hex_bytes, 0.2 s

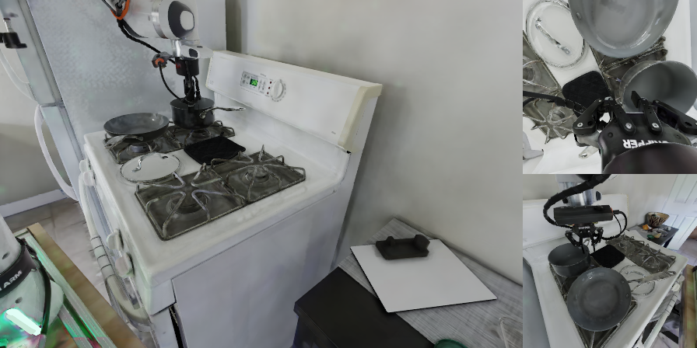R -238 289 895, -1 100 -2, -26 2 97, 43. Camera 445, 2 53 85, 100 -4 0

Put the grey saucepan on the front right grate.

80880085C80080080085D
